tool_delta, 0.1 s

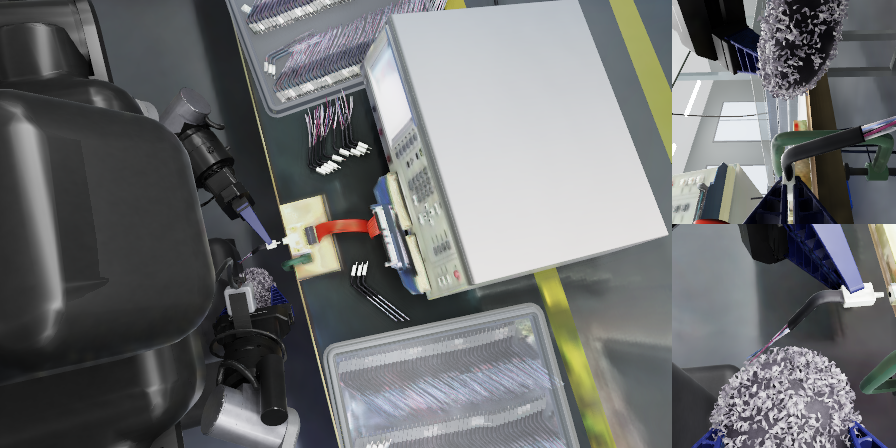R -143 1011 72, -14 68 72, 98 0 19, 61. L -123 1005 161, 58 0 -82, 0 100 0, 5. Camera 1019, 0 98 19, 100 0 0

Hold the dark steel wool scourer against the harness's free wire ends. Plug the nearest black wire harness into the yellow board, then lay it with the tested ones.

R500500500500500500484 L493500502500500500495
